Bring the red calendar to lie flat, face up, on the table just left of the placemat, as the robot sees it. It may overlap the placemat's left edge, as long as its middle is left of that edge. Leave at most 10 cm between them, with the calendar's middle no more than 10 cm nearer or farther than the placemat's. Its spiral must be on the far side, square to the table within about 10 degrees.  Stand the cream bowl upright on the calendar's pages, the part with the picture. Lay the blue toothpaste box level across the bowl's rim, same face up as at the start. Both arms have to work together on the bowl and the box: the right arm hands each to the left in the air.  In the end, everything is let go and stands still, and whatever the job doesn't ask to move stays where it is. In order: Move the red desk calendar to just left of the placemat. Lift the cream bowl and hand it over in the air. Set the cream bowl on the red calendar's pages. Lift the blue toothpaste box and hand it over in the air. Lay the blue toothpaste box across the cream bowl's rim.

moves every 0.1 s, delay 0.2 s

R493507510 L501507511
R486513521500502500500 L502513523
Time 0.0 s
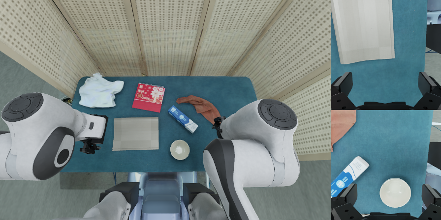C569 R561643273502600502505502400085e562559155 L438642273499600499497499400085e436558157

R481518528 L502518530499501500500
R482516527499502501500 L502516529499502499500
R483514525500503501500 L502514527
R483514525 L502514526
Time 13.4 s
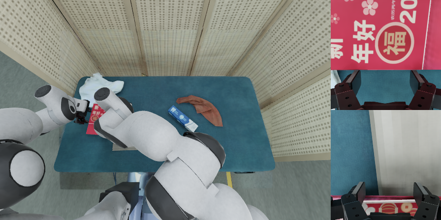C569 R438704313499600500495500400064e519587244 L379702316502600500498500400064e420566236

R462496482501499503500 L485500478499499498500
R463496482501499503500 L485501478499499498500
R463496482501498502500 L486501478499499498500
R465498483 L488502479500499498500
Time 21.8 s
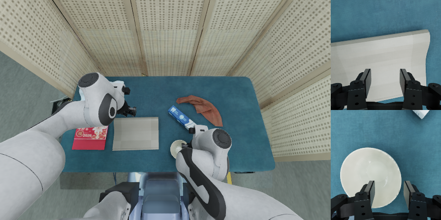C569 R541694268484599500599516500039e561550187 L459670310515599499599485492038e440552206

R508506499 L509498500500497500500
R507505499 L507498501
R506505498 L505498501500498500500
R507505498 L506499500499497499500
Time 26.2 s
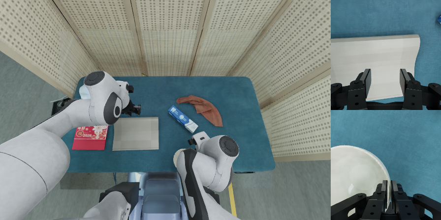C569 R545690259485599494591516539005e544555171 L465669310516599500599484500038e441552207

R478497527500506500495
R479497527500506500495
R479496525500505499495
R479496526500505499495
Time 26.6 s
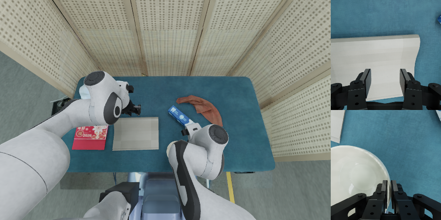C569 R535688268484599495593516532005e545553179 L465669310516599500599484500038e441552207

R479496526500505500495
R479497526500505500495
R480497527500506500495
R478496527500506500495
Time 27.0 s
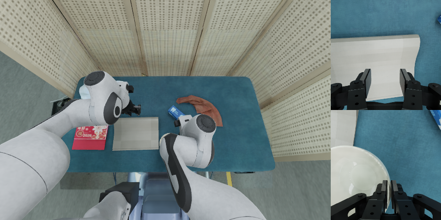C569 R527687277484599496595516526005e545552187 L465669310516599500599484500038e441552207

R478496526500505500495
R479496527500505499495
R480497527500505499495
R480497527500505500495
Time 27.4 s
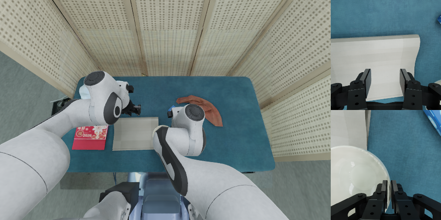C569 R516685288484599497597516517005e549552199 L465669310516599500599484500038e441552207

R480497527500506500495
R479496527500506500495
R480496525500505500495
R484497521500504500495
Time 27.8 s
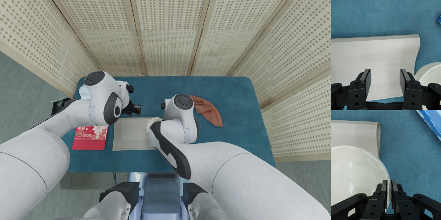C569 R507684298484599499598516510005e555553211 L465669310516599500599484500038e441552207

R489498516500503499495
R495499510
R496499509500502500495
R496499510
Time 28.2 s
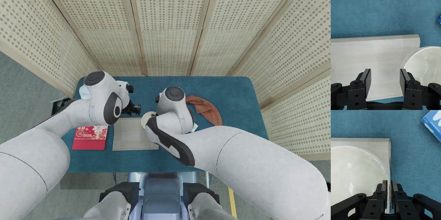C569 R500683305484599499599516505005e559556221 L465669310516599500599484500038e441552207

R494498511500502500495
R496499509
R497499508
R497499508500502499495
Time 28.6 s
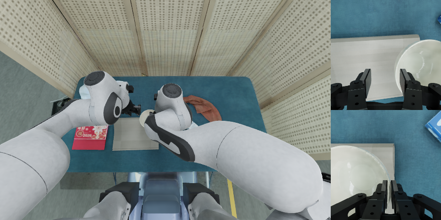C569 R497682308483599499599517503005e560557224 L465669310516599500599484500038e441552207

R497499508
R497499508
R499500505
R502500504
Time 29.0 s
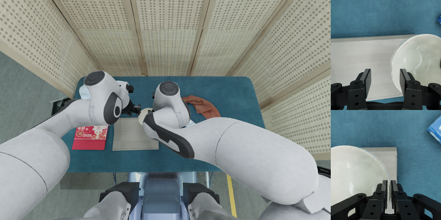C569 R495682310484599500599516502005e560558226 L465669310516599500599484500038e441552207

R503500503
R502500502
R502500502
R502500502
R502500502
hold
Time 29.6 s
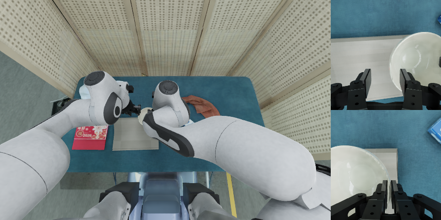C569 R495682311484599500599516501005e560558227 L465669310516599500599484500038e441552207

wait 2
L506508501
L511515502
L510514502
L505512502
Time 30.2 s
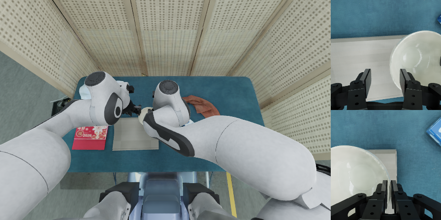C569 R496682311484599500599516501005e560559227 L466671310516599500599484500038e441552208

L501509501
L502512501
L502508501
L502505501
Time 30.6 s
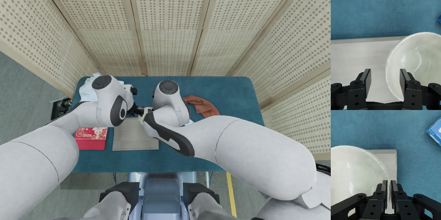C569 R496682311484599500599516501005e560559227 L468676311516599500599484500038e441553211

L502505500
L502508500
L502509501
L502508501
